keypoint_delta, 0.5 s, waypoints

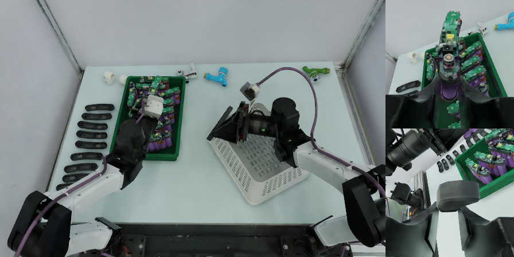R 30 725 457, -96 7 26, 26 54 80, 26. L -182 735 556, 12 5 99, 93 35 -13, 21. Camera 963, -5 84 54, 100 6 0

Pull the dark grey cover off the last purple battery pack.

R468546572504509437477460404 L436477473406569488444598469
